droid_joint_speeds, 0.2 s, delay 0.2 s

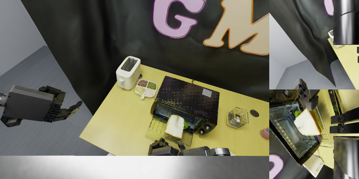R joints 112 -68 -1 107 20 -51 114, 210 -204 109, 86 -37 -36, -30 -92 23, 62, tips -106 -39 150, -134 -103 152, -113 -124 153, -51 -80 41, -34 -101 42. L joints -102 -63 -128 111 -90 -132 -44, 354 402 364, 90 29 -33, 29 -96 -4, 163, tips -105 6 160, -199 182 118, -177 207 118, -47 84 40, -29 104 40. Torso joints 30. Base. Camera 36 0 850, 59 0 -81, 0 -100 0

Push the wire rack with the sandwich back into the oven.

[0.01, 0.00, 0.00, -0.05, 0.02, 0.05, -0.02, 0.63, 0.000, 0.000, 0.000, 0.000, 0.000, 0.000, 0.000, 0.000, 0.000, 0.000, 0.000, 0.000, 0.000, 0.000, 0.000, 0.00, 0.00, 0.00, 0.00, 0.00, 0.00, 0.00, 0.03, 0.000, 0.000, 0.000, 0.000, 0.000, 0.000, 0.000, 0.000, 0.000, 0.000, 0.000, 0.000, 0.000, 0.000, 0.000, 0.000, 0.000, 0.000, 0.00]
